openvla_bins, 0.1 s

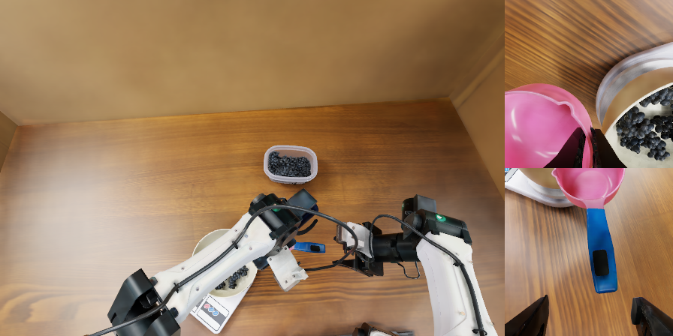R 201 195 690, -68 24 69, 17 -87 47, 50. L 35 205 713, -2 48 87, -82 50 -29, 5. Camera 865, -1 -47 -88

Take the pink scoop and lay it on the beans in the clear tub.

128 128 128 128 128 128 145 128 128 128 128 128 128 0
